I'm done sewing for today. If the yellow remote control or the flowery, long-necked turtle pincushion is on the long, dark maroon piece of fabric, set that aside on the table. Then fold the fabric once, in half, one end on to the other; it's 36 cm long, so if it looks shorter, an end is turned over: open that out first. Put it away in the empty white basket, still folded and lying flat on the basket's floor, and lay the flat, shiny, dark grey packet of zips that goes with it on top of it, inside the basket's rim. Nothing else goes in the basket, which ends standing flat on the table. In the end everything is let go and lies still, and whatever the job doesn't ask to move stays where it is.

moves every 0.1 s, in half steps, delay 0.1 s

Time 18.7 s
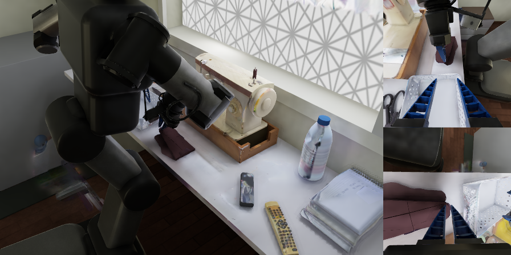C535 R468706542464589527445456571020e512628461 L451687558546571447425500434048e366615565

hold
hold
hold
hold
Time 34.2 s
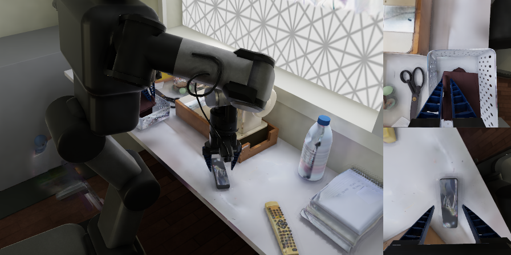C535 R525709481502599490400501490071e536598436 L456695581527592471426501433015e386591596

R497520498e492524498 L470434538485504498490
R497512498e493518496 L469432537487502499490
R495506501 L469428537489502498490
R498504503 L467426536489504498490e489452491
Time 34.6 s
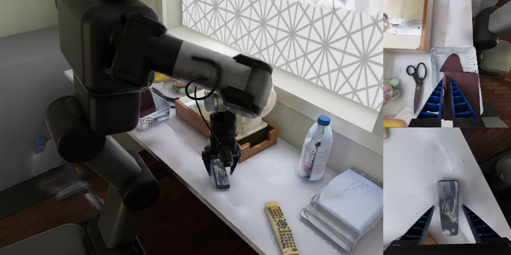C535 R525712480501599489400500490071e534602436 L449680587527587460423494436015e384578596

R498502503500502500460 L464428537490504501490e487464490
R498500503500502500460 L465430540491502499490
R496500502500500500460 L460442548494502499490
R496500502500500500461 L453454556496500500490
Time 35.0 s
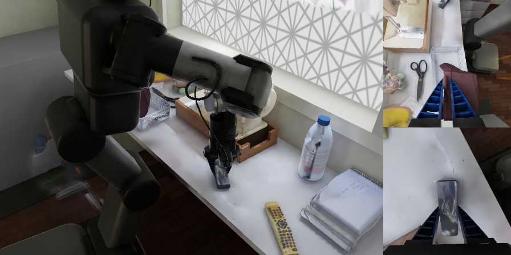C535 R525713480502599489400501491034e534602436 L440665596526583451421489440015e381570594

R497500501500500500466 L454476554
R499500502500500500466 L459492555
R499500502500500500466 L472498539
L488498525
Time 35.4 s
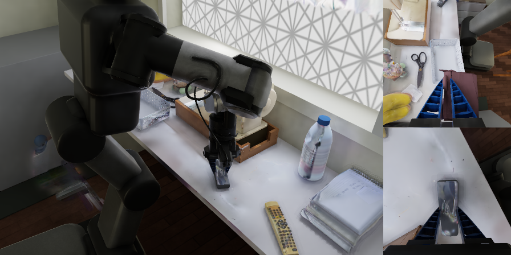C535 R525713480502599489400501491034e534602436 L431662605526583450421488439015e380570594

L498498511e510490506
L502498504e510488503
hold
hold
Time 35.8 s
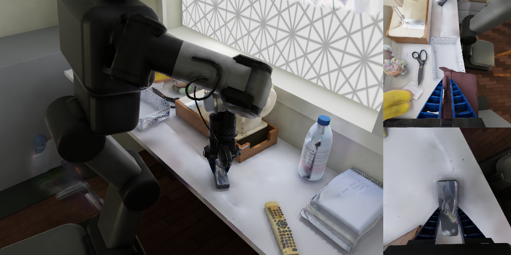C535 R525713480502599489400501491034e534602437 L429662607526583450422488439015e382570595

L505498503
L505498503
L503498502
hold
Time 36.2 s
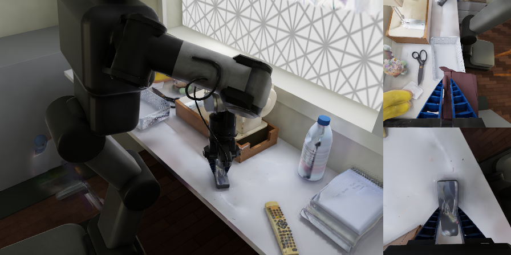C535 R525713480502599489400501491034e534602437 L430662607526583451421488439015e382570595

hold
hold
hold
hold
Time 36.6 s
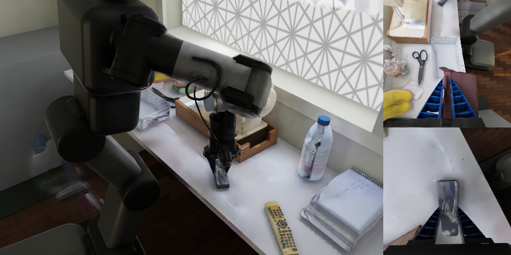C535 R525713480502599489400501491034e534602437 L430662607526583451421489439015e381569594

hold
R498492503 L497490501502498501490
R495484504 L496480502504496500490
R485468517500498500490 L487460506510492503490
R479454527500496500490 L480444511514488504490
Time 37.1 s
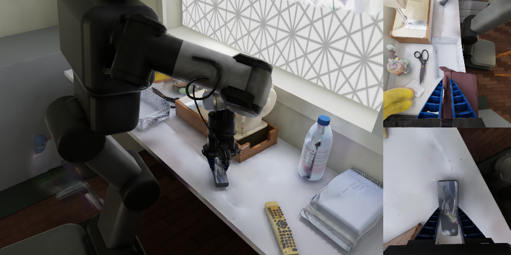C535 R523711481502599489400500491034e535601438 L429658608527584454423490437015e379568593

R462466552502488501490 L466446526516486505490
R448486569502484501490 L453454540516486505490
R439496573502482501490 L448474546513490505490e483478481
R443498573501480498490 L447490547510492506490e498472492
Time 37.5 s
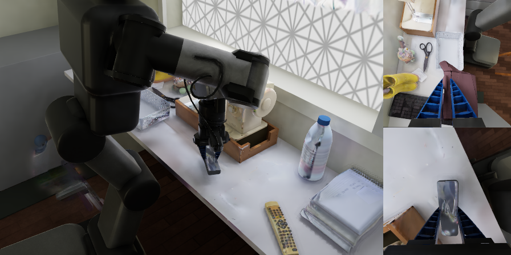C535 R515705491502599489402500483034e534601446 L422648614528590465429494430015e371567586

R444498571501480498490 L454518538506494506490
R441498572502480501490 L467538529
R444500571500482500490 L489548503
R443500573500482500490 L511550486498498499490
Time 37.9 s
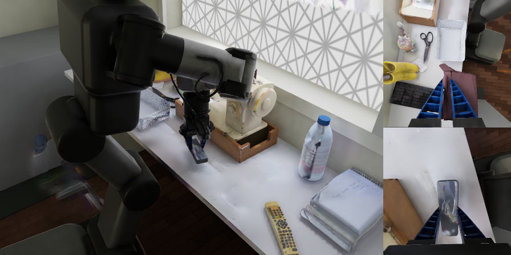C535 R503705506504599489405500469034e529605461 L414653621526592470431496427015e372565586

R455516557502488501490 L526542467495500497490e511494509
R467532541502494501490e465510551 L533532459493500496490e510494506
R482534519e475506534 L534526455493500496490
R494526510 L538524455492500493490
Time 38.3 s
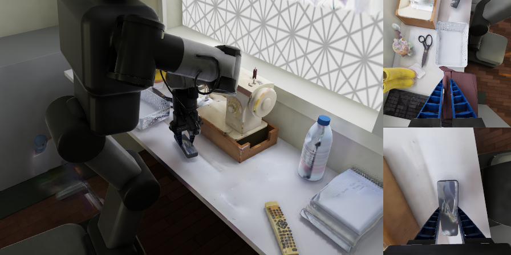C535 R494709516504599491408500462034e523608473 L420661615529590467432496427015e374565588

R501518503 L542522455493502491490
R498512499 L540524456492502493490
R499506497 L541528457492502493490
L540530459492504493490
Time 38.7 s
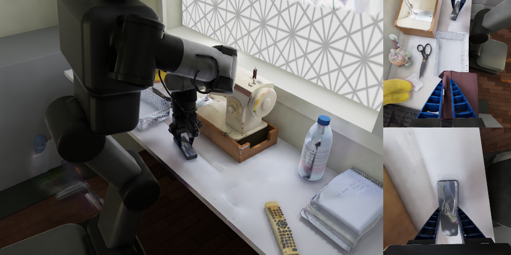C535 R494712517504599490408500462034e521609475 L429666606534586463431496428015e375566589

L539532461493504491490
L540532463493504491490
L541534462493504491490
L542534464493504491490e502548508
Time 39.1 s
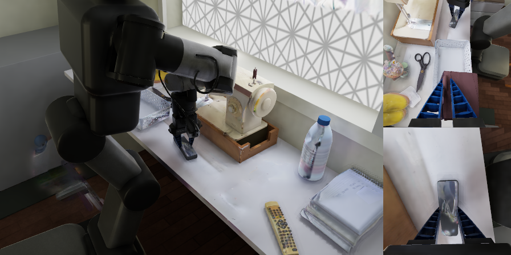C535 R494713517505599490408501462034e521609475 L437673598538582458429497430015e379569593

L545534464491504488490e491568499
L548534466490502485490
L545536466492502486490
L543536467493502489490
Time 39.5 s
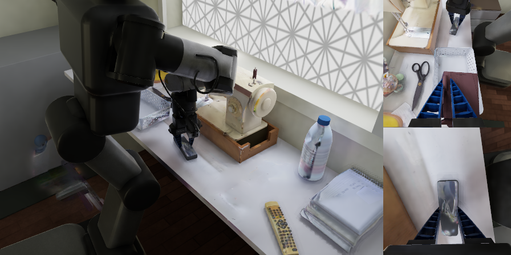C535 R494713517504599491408500461034e521609475 L446680591544576453427499431015e379580593

L541536466495500492490
L540536468499500495490
L536534466
L535532467502500497490
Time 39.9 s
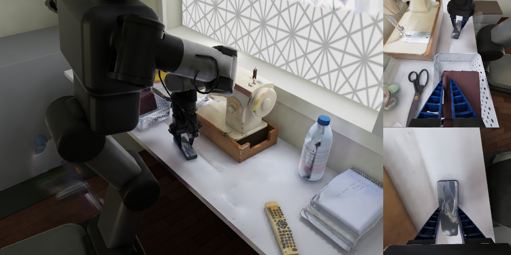C535 R494713517504599491408500462034e521609475 L454688585547573451427501431015e380591593

L526522476
L515514483
L508506491
L501504494
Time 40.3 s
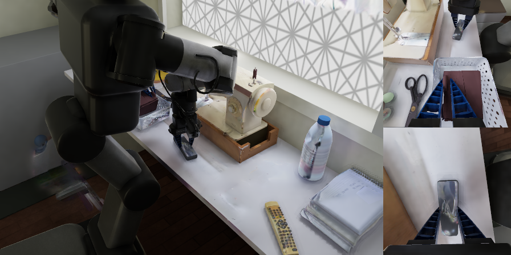C535 R494713517504599491408500462034e521609475 L458692581549573452427503431015e382595592

L499502497
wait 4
R500500500498500499529
R500500500500500500529
R499500502500500500524
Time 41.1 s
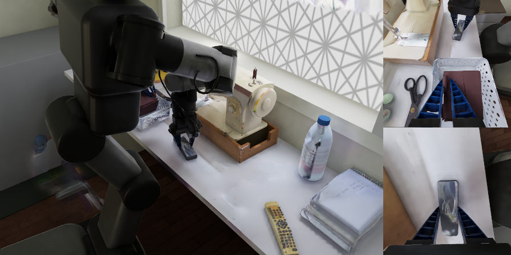C535 R494713517504599490408500462047e520610475 L459692580549573452427503431015e382596592

R499500502500500500506
hold
R500498504
R502498504
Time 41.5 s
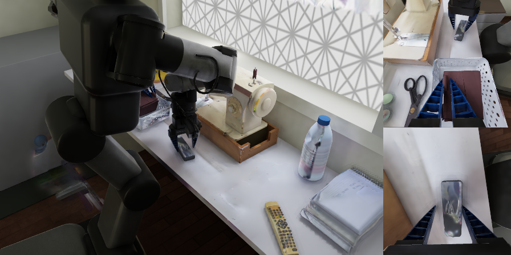C535 R493713517504599490408500461061e521609475 L459692580548573451427503431015e382596593

R502484501 L503504495505500503490
R503472499 L507508492510500506490
R511442490 L514518485518500513490
R517420482 L521526480527498518490
R540428456504504500500 L522528478526502515490
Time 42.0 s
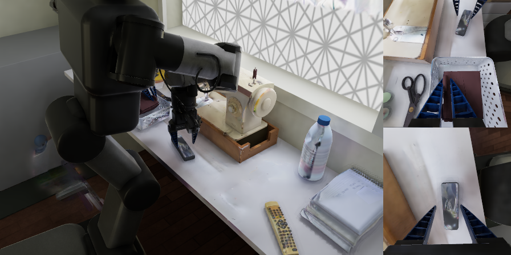C535 R494705515504599489408499462061e525605472 L460696578543581461429503430015e385593595

R556444429506506501500 L517534482522502513490
R566458407504508500500e556438401 L511536493513502505490
R565464406504510500500e544440394 L508534495503502495490
R569466402503510499500 L500534504497498494490
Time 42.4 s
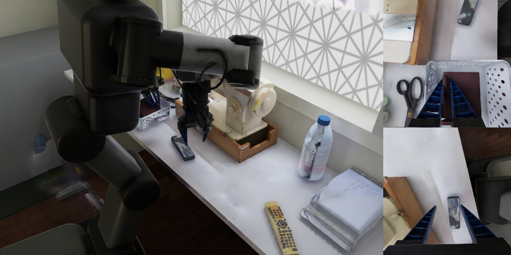C535 R504694500502600493406500466061e535594455 L463703576537588471428507431015e391595597

R567468402504508500500 L494530503492498493490
R565468401504508500500 L497518505493498496490
R565468401504510500500 L499512506497498498490
R560470406504510500500e473460373 L502504504
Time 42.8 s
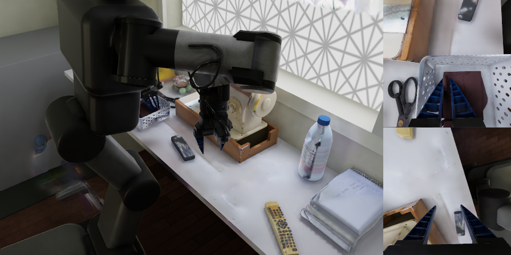C535 R518687480502600496404501470061e538583431 L462709576540586468428507431015e390599596

R558472409503512502500e462464383
R539480435503510502500
R530486457503506499500
R511492481
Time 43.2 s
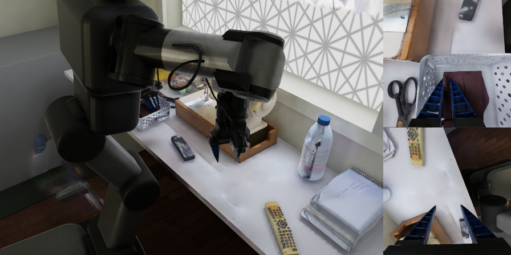C535 R528682465501600499403500476061e533576411 L462709576540586468429508430015e390600595

R504498493
hold
hold
L500500500500500500514
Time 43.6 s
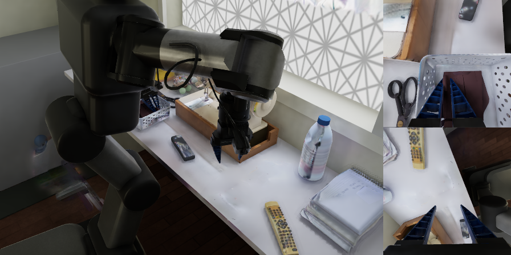C535 R529682463501600499403500476061e531574409 L462709576541586468429508430015e390600595

L500500500500500500513
L500500500500500500510
hold
hold
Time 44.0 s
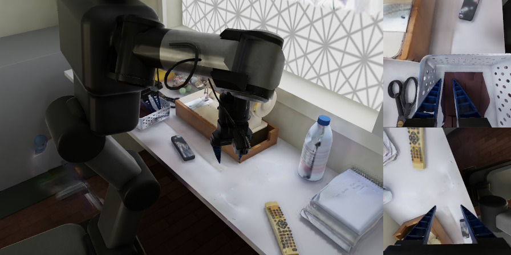C535 R529682463501600499403500476061e531574409 L462709576541586468429508430026e390600595

hold
L500486500
L499472497
L499444497
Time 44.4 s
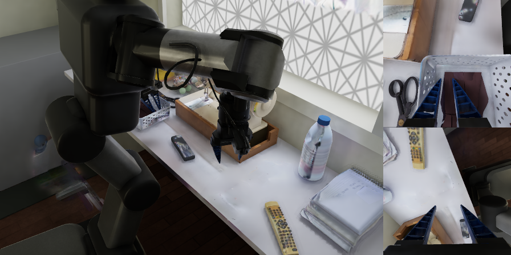C535 R529682463501600499403500476061e531574409 L462707576541586468429507430026e390598596

L499422495
L514420469503508502514
L527428439503514506514
L546454411505524508528
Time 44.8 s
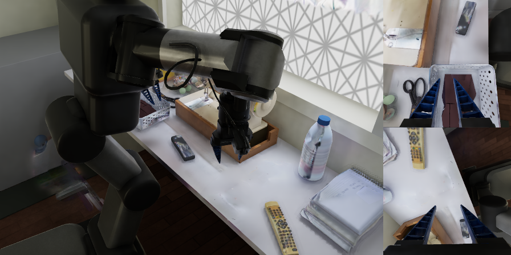C535 R529682463501600499403500476061e531574409 L463693571538587468428506431035e391588599

L558478397507528509521
L568494385506526506521
L566504388508524507512
L561520388508522507508e599622461
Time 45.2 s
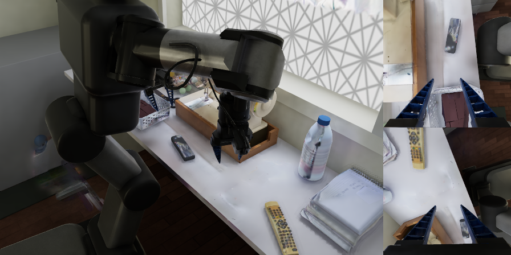C535 R529682463501600499403500476061e531574409 L474690551525591467417503445066e402602598

L560530389509520505500e607612445
L552536392508518507500
L552534396508518507500
L539526426507512504500
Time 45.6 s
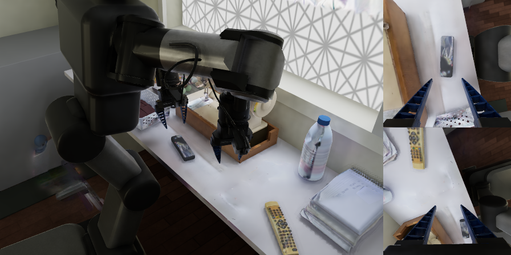C535 R529682463501600499403500476061e531574409 L485696528515594470410501456071e423622588

L526516452503508502500
L510510483e531496495
L505502496e518488506
L500500504
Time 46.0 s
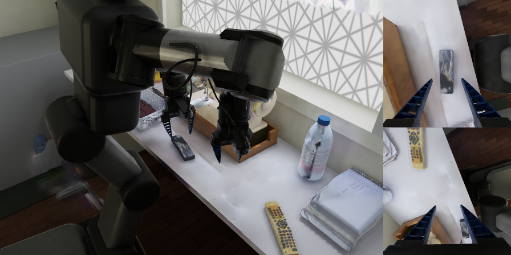C535 R529682463501600499403500476061e531574409 L489699520512595471408500460071e434627582

hold
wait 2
L501506498
L502512497
L504524493
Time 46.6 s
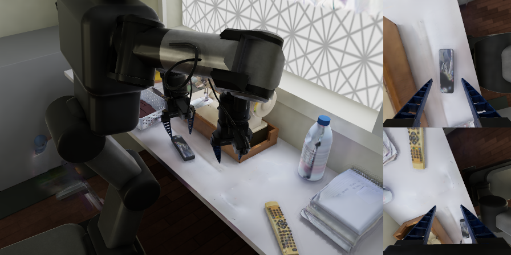C535 R529682463501600499403500476061e531574409 L489700520512595471408500461071e435626582

L503536490e511502493
L503540488e512504491
L505536491
L504530489
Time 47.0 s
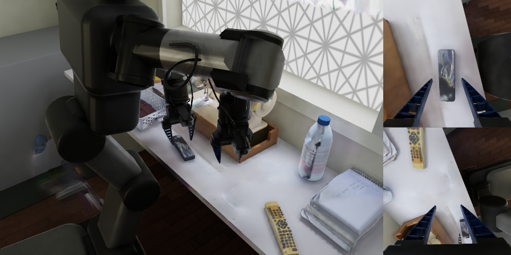C535 R529682463501600499403500476061e531574409 L490707518512595471408500461071e436627580

L502528489
L500520493
L500512496
L499506497500500500460
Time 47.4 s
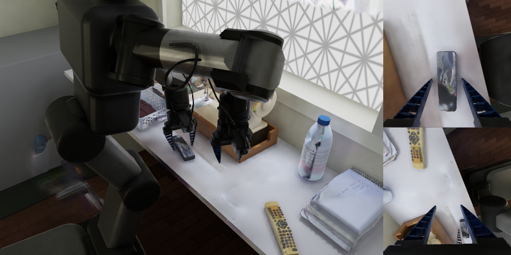C535 R529682463501600499403500476061e531574409 L491712517512595471408500461071e437629578

L499502497500500500460
L498502499500500500460
L499502497500500500460
L499502497500500500466
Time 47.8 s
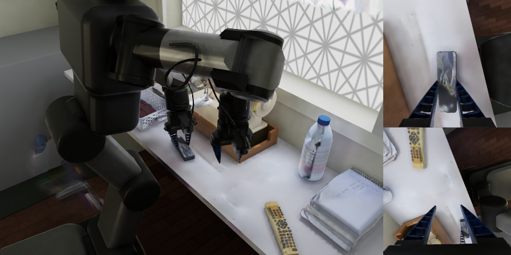C535 R529682463501600499403500476061e531574409 L491712516512595472408500461034e437629578

L498502499500500500466
L497502501500500500466
L498500499
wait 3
L498490503
L497478505
L494448515
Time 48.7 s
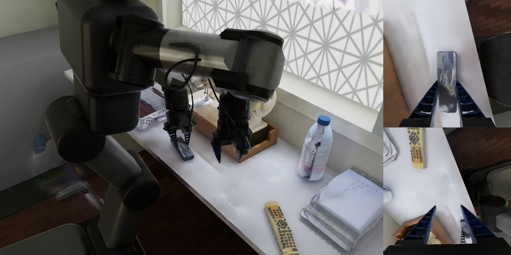C535 R529682463501600499403500476061e531574409 L490711517512595472408500461034e436629579

L491424523499496497490
L476418549498490496490
L459420569496488495490
L446436589499486497490
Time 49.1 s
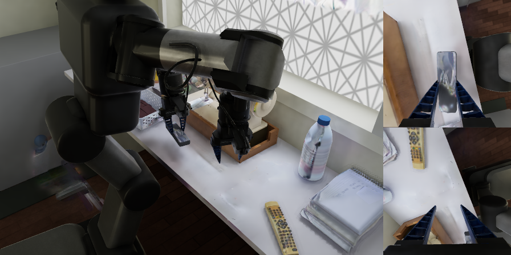C535 R529682463501600499403500476061e531574409 L485697524514595471410500457034e430622587

L442448591498484499490
L437470595500484500490
L434486600504486500490
L429494600505486503490
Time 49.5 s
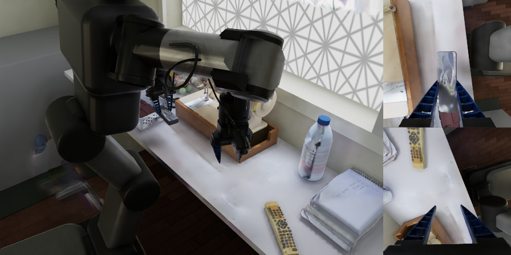C535 R529682463501600499403500476061e531574409 L472688543517594472415500447034e411605598

L430496603505486503490
L430498603505486503490
L427498604507484504490e443406494
L431504601507486504490e457420491
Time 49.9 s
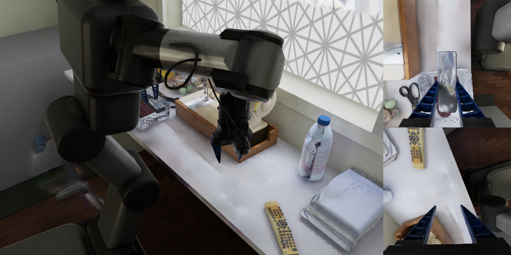C535 R529682463501600499403500476061e531574409 L457688563518596477421500439034e396586601

L434512596504486505490
L452536569502490504490
L470560543
L486566515
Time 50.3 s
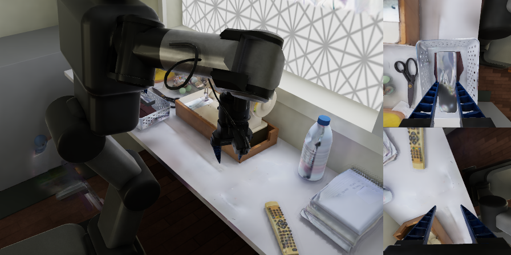C535 R529682463501600499403500476061e531574409 L446693580517597481425500434034e390577599

L494562510
L501544505
L503528502
L506514501
